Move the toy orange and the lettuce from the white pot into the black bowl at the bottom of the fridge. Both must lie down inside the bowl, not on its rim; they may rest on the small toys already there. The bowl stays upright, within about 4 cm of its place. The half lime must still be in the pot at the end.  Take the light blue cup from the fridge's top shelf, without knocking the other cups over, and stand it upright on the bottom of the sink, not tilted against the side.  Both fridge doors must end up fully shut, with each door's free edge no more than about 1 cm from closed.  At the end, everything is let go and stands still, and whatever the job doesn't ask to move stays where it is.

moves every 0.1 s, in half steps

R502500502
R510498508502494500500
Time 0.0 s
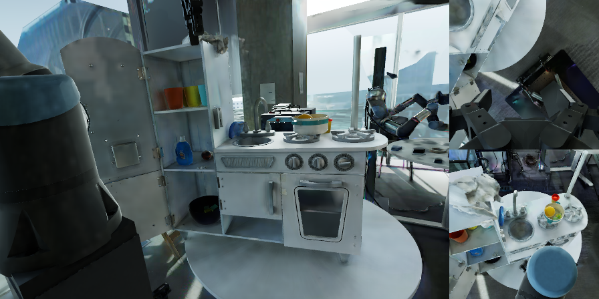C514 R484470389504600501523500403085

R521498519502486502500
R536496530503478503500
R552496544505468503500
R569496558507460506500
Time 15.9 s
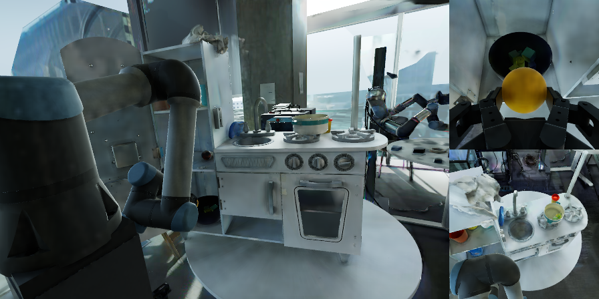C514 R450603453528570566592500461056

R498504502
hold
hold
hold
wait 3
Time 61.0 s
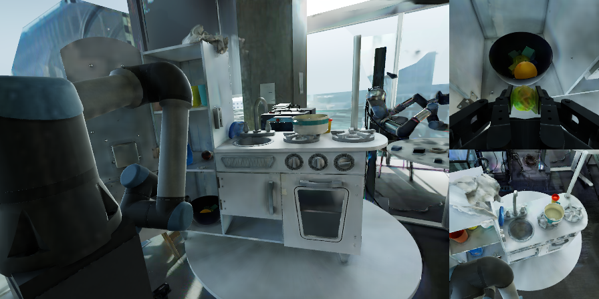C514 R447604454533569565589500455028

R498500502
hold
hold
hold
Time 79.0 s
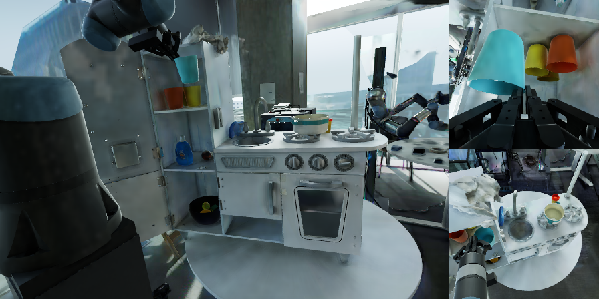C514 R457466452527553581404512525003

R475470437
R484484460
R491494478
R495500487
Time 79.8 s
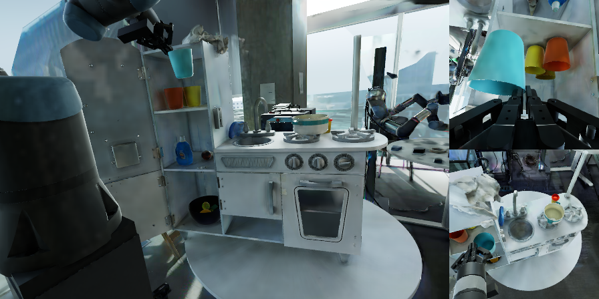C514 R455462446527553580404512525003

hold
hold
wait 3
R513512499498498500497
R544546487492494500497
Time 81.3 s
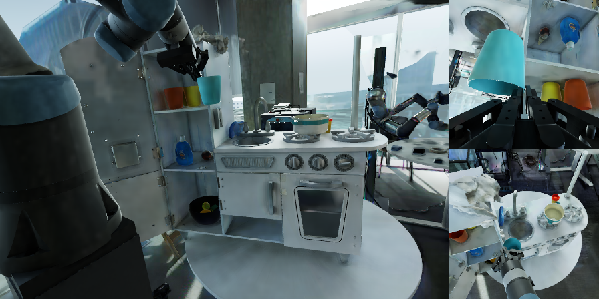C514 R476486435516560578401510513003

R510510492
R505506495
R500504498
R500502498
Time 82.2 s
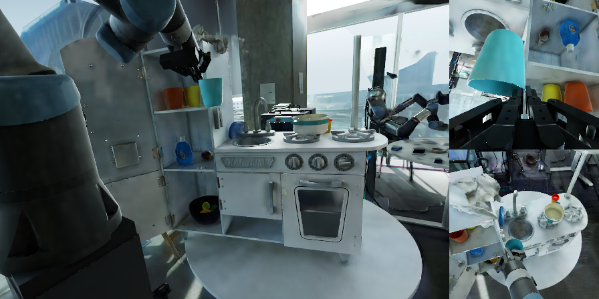C514 R477487434515561578401509513003

R540514535500492500497
R566526557500488500497
R590544579500482500497
R609566595500478498497
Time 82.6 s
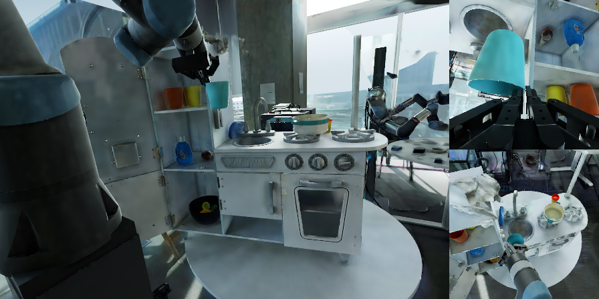C514 R484490439512561578401508508003

R622590606500476498497
R628616609500474498497
R626636607500474498497
R618650599502474498497
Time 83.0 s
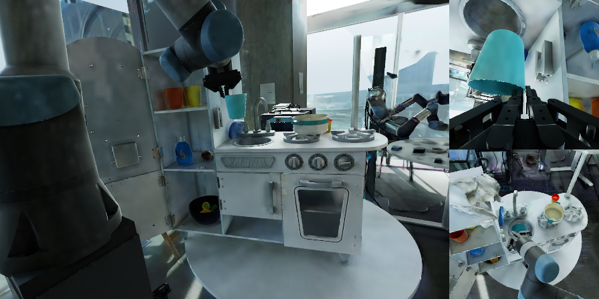C514 R498503452503561579400508498003

R602650587502478498497
R581638571502482498497
R559608551502486498497
R538572533502490498497
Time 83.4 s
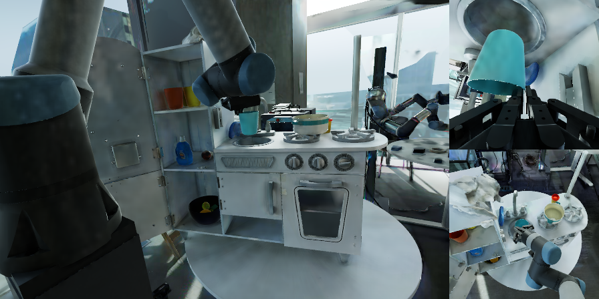C514 R508519461497561579401508490003

R524542520
R514522511
R509510508
R507504506
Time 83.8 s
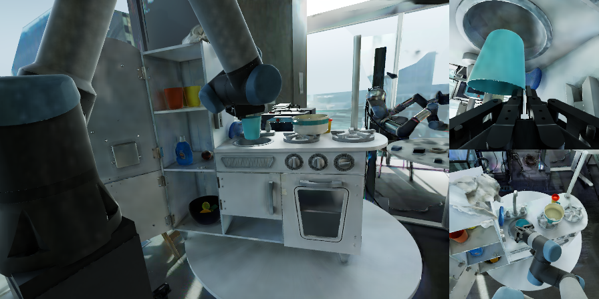C514 R510523462495560580401509488003

R505500503
R503498503
hold
hold
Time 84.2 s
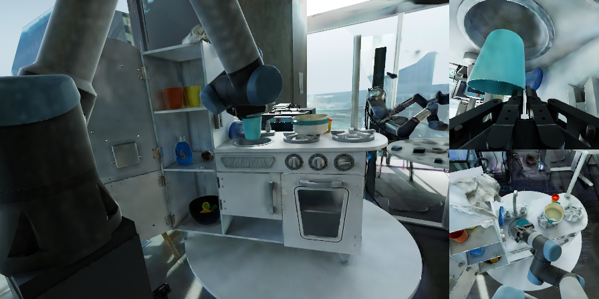C514 R511523463495560580401509488003

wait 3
R500512502
R499524504
R499536506
R498542508
R498548510
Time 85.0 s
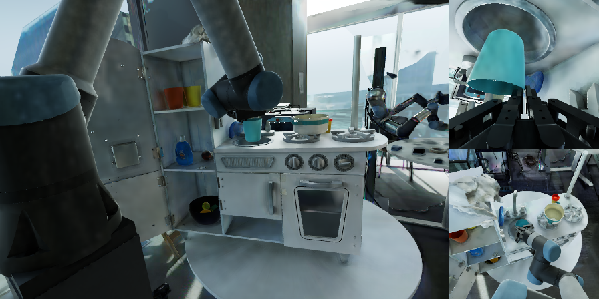C514 R511526463496560580401509488003

R498544510
R498544510
R500546510
R500548510
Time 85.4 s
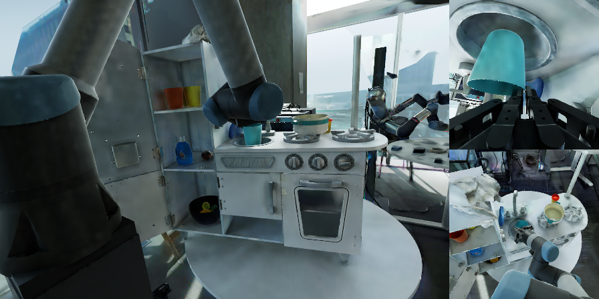C514 R511532464496560580401509488003

R500550510
R498550510
R498544510
R499544506
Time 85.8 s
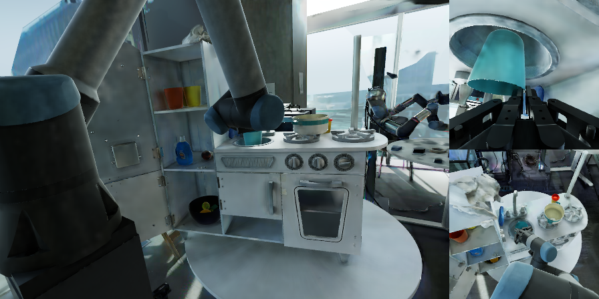C514 R511537465496560580401509488003

R499542504
R498532502
R498522502
R502514502500500502517
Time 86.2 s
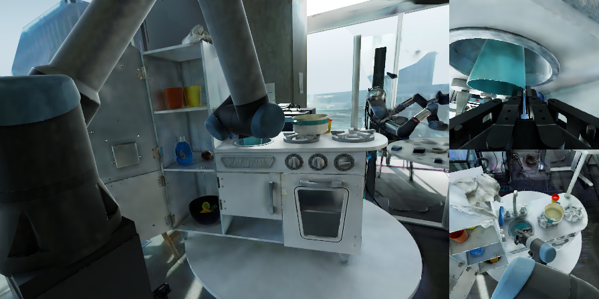C514 R511541466496560580401509488003

R506508501500500502517
R506504501500500502517
R504502501500500502517
R503494495500500500507
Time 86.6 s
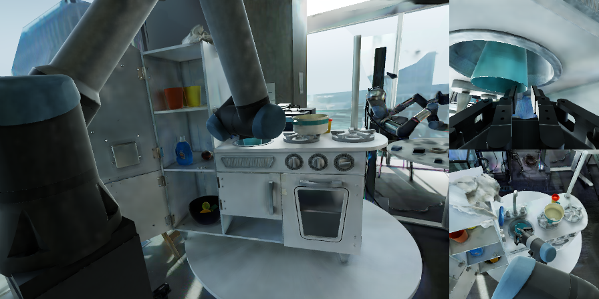C514 R511542466495560580401509488020

R503486486
R500468469500502500500
R499452455498504502500
R490436430495512505513
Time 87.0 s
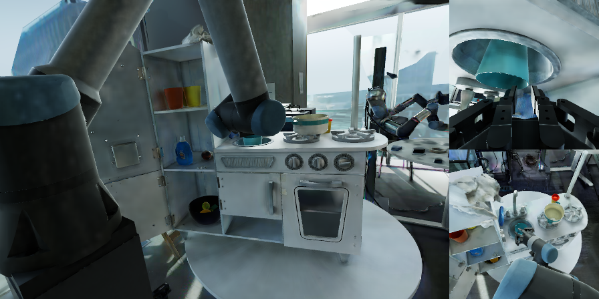C514 R512538463496560580401509488020

R484426411490518508513
R473416386485528513531
R465412368480536518531
R459410356477542520538
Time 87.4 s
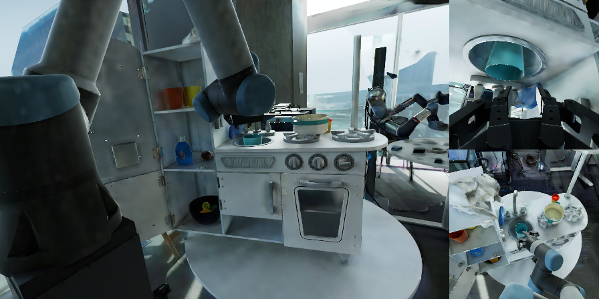C514 R510529451501564577400504498039

R455408349475546521535
R462432381480536516535
R463438388482534517529
R464442392483530515517
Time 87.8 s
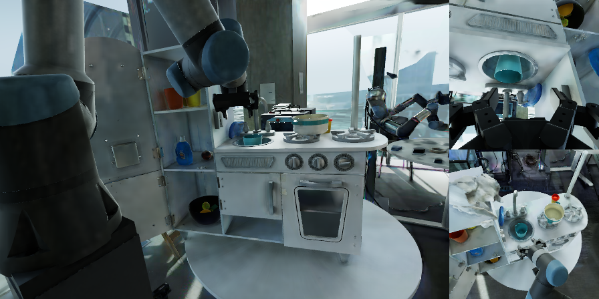C514 R506520437508570571401498513068

R469448405487524512512
R471454416490516508500
R478468440495510505500
R484482462497506503500
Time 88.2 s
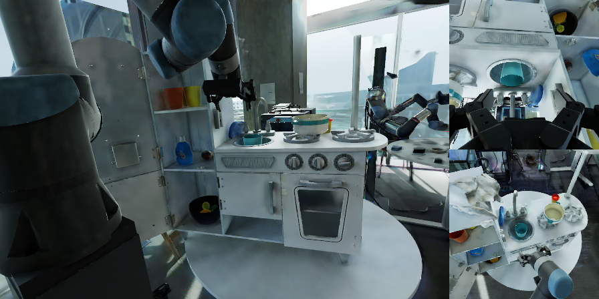C514 R503513427511574567403495522080

R491492478
R492498488
R495502493
R495502495
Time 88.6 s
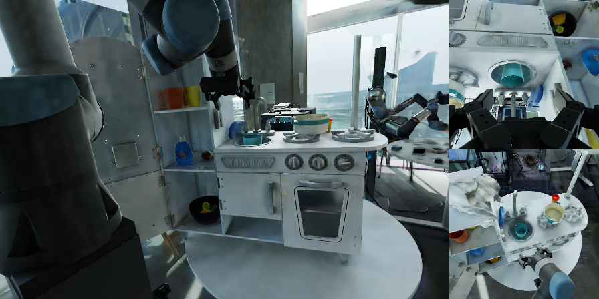C514 R502512424511574566403494523080

R497502497
R496502499
hold
hold
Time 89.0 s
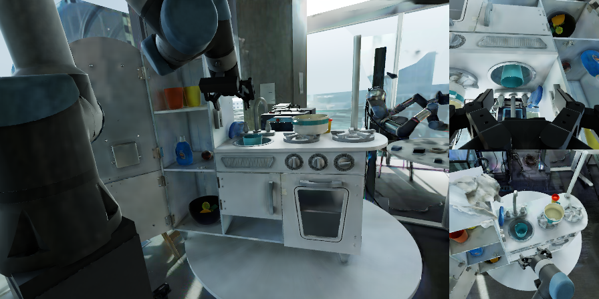C514 R501512424511574566403494523080

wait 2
R497504505
R483512515498498502500
R461528530495496505500
R432548549492494507500
R402568567488490510500
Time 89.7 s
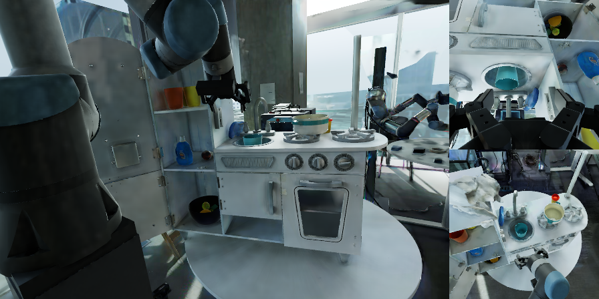C514 R497515427509576565403493522080

R368588580485488511500
R334606587481488512500
R303620589479486512500
R272632582477486511500
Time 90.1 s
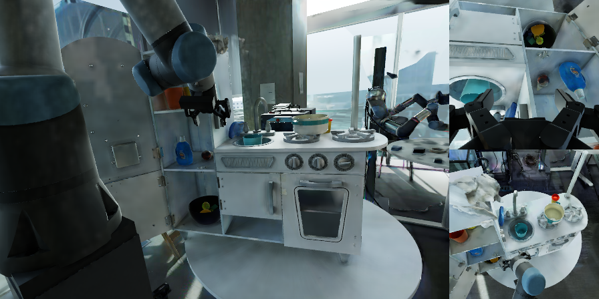C514 R482525436503580561402490518080

R318604559482490508500
R298610547482490506500
R281614531483490503500
R249626516483488503500
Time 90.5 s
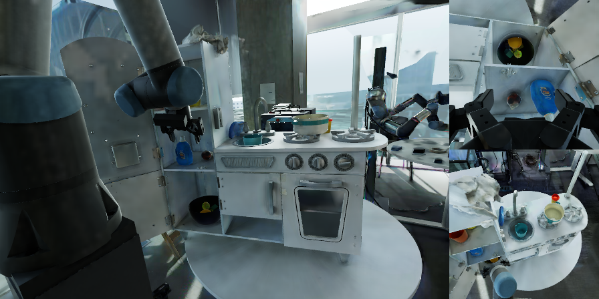C514 R454540444497585553402488513080

R296602505487490501500
R284606486488490499500
R278606467490492498500
R264612447491492496500
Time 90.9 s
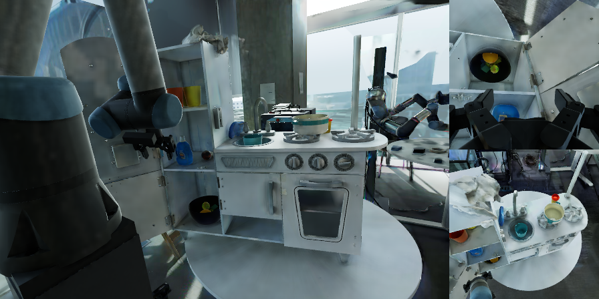C514 R427553444494587548401488510080

R314588452493494496500
R315588436495492497500
R325584421497492495500
R327582410499492496500
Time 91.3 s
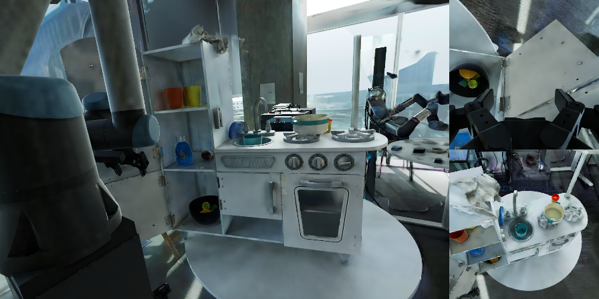C514 R404564437494589546401490507080

R337578402499494496500
R359568404501494496500
R387556416
R420540436
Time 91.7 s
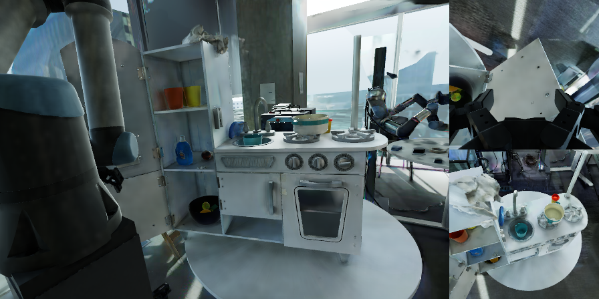C514 R386572426494589546400491504080

R450526457
R473516474
R486510487
R493506492
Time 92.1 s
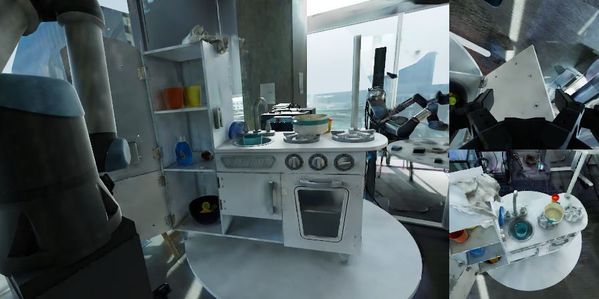C514 R382574422494588546400492504080

R497504495
hold
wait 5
R495498513504502499500
R489498522507506497500
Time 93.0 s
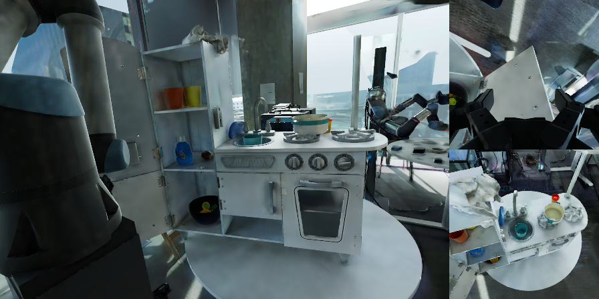C514 R381575421495588546400492504080

R483496533511510496500
R479496541513512495500
R476494544513512495500
R476494544513512495500
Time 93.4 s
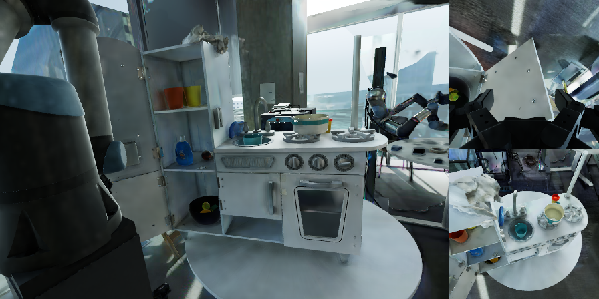C514 R379574426499586551401494508080

R474494546513512495500
R474496546514514493500
R474496546514514493500
R474496546514514493500
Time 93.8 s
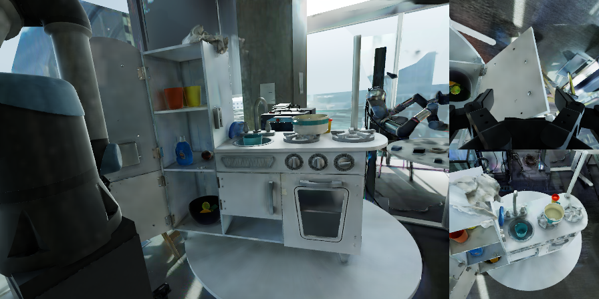C514 R376574431504583555401496513080

R474496546513514495500
R474494546513512495500
R474494546513512495500
R474494546514512493500
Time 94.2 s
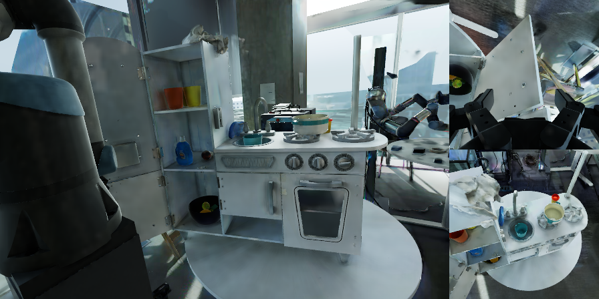C514 R373573436509580560402497518080

R474494546514514493500
R486500544514514493500
R497506544514514493500
R509510545513514495500
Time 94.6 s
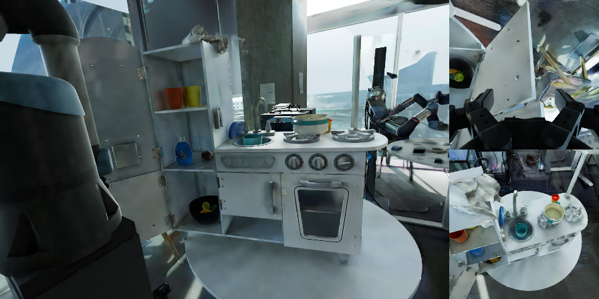C514 R372573441515576563403499524080

R515512544513514495500
R519514545515514495500
R516512538513512495500
R521508525511508496500
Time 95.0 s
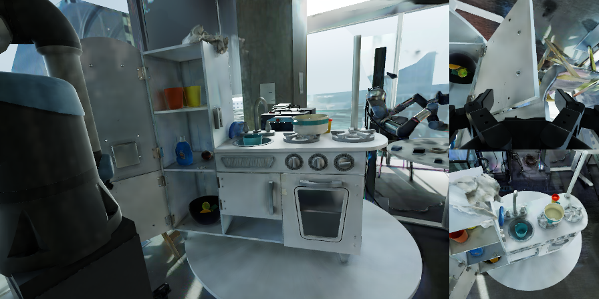C514 R373575446520572566404500529080

R526504512509506498500
R528502494504506499500
R528500482502506498500
R527500471502506498500
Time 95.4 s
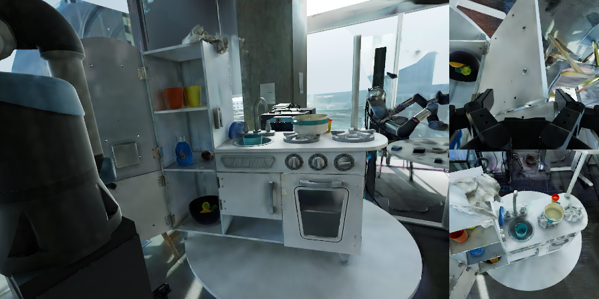C514 R376575446522570568405500531080

R526500463
R524500462500506500500
R525500460500506500500
R525500460500508500500
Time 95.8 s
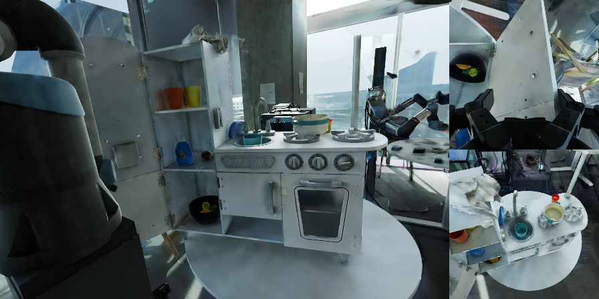C514 R379575441524570567406500534080

R525500458500510500500
R527500459500512500500
R525500458500512500500
R527500459500514500500
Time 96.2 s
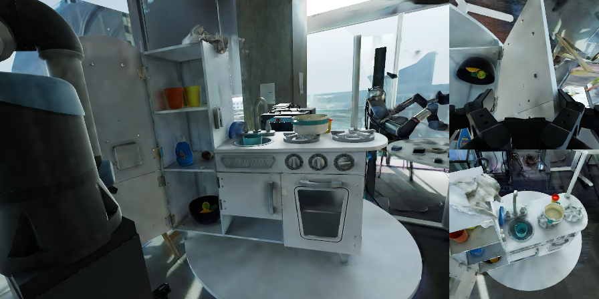C514 R382575437527570566407500537080

R527500459500514500500
R530500457500516500500
R530500457500518500500
R530500457498518500500
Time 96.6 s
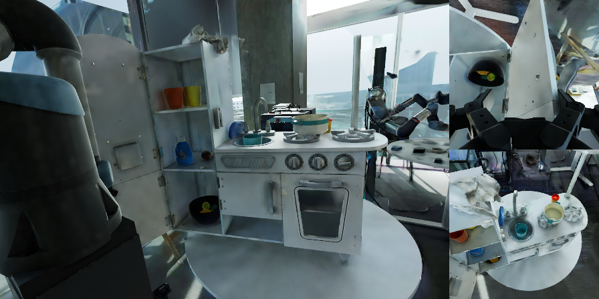C514 R385575432531570565410500543080

R530500457498520500500
R531500460498520500500
R531498460500522500500
R531496462500522500500
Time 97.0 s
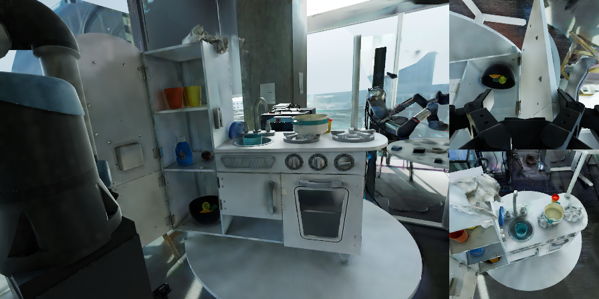C514 R390576426537570561414500551080

R531496462500522500500
R528496465500520500500
R530494466500522500500
R530492466500524500500
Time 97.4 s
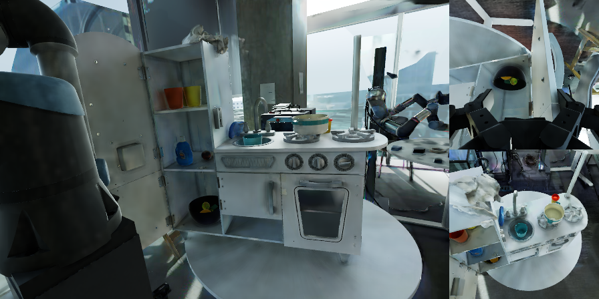C514 R393576422542570557419501559080

R532492466500526500500
R532490464502528500500
R529490467502526500500
R531488468502526500500
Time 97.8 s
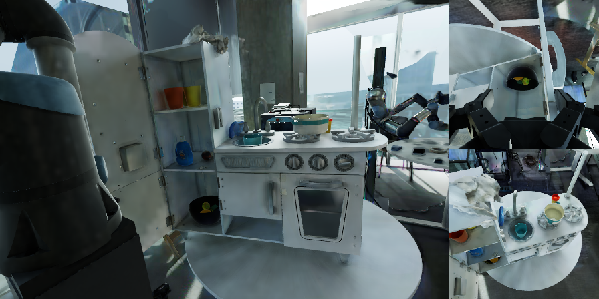C514 R397575417548570552426500567080

R533488470502526500500
R535488469502528498500
R537486469502530498500
R532488474502526498500
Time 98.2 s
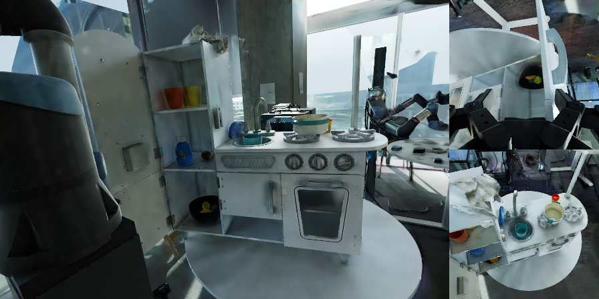C514 R401574414554570547434500575080

R534490477502526498500
R536490477503526497500
R540492476503528497500
R542492476503530495500
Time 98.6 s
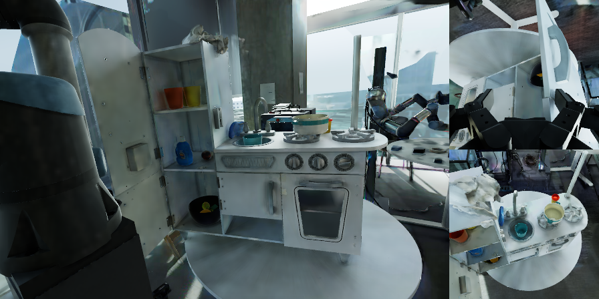C514 R405573410560569542443500582080

R537494481503526497500
R539494482503524495500
R540494484503524495500
R544496485504524493500
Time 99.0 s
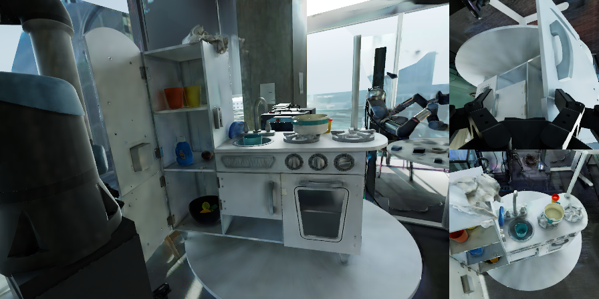C514 R410573408565567536452500588080

R547496483504526493500
R546496485504524493500
R546496487504522493500
R547496490504520491500
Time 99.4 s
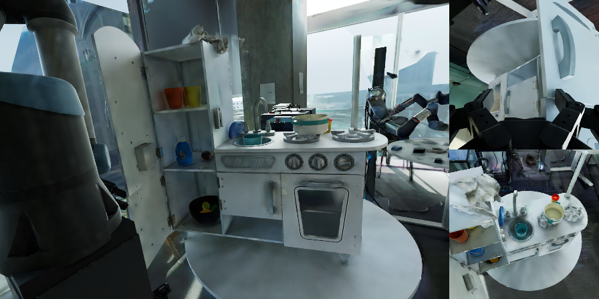C514 R415573406571564530461500592080

R549496492504520491500
R550498494504518491500
R552498495504518491500
R552498495502518490500
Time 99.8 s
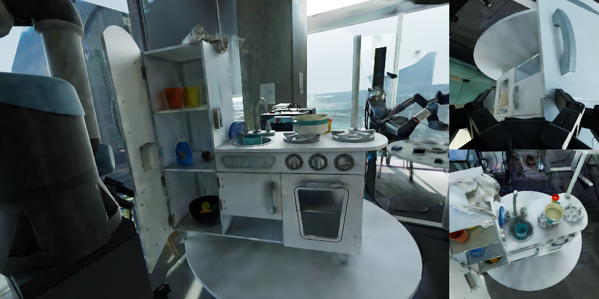C514 R421572406575561526468500595080

R546500494502516490500
R546500496502512492500
R545500499502510492500
R549500502502506492500
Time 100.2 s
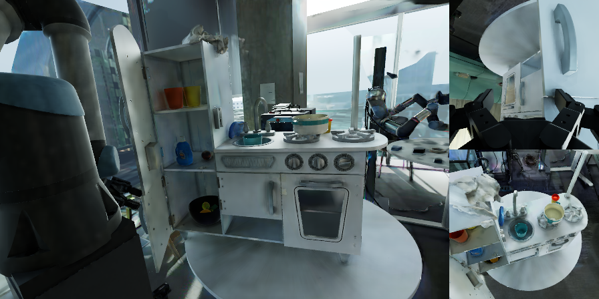C514 R426572405578558522473500596080

R550500505502506490500
R552500505502504490500
R552500505502504490500
R552500505502504490500
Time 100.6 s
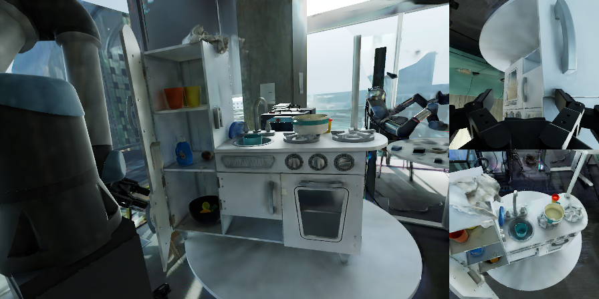C514 R432572406581555521475500597080

R544498503502504492500
R538498512502504492475
R534498522501502494475
R533498529504500493475
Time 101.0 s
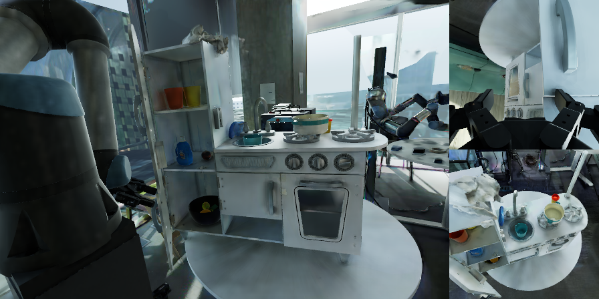C514 R437572407583552520476500597074

R531496537504500493490
R530496539504500493487
R530496541504500493500
R530496541504500493500
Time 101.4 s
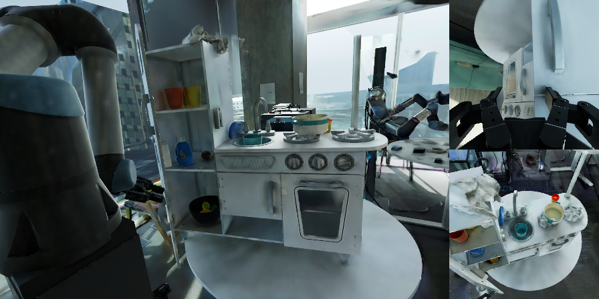C514 R441572411584549521476499597055

R527498545506498493477
R527498547508498493477
R525498546508498493477
R524500548509498494490
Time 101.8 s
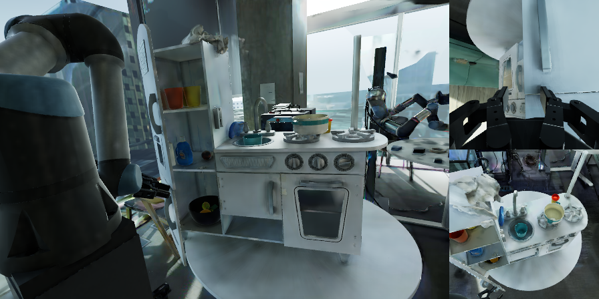C514 R443571415585547523475498597043

R522500548509498494489
R522500548509498496500
R522500548509496496500
R520500541507498495500
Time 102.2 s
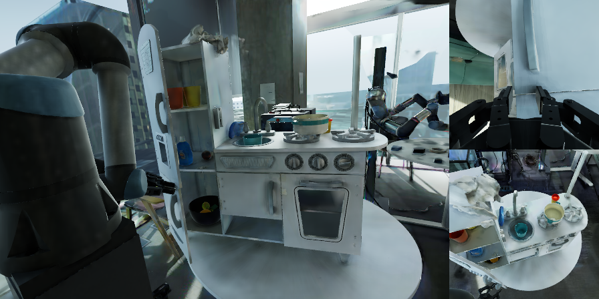C514 R446571421586544526474494596032

R520500541507496495480
R519500543507496495480
R519498545509494494480
R521498547509494494490
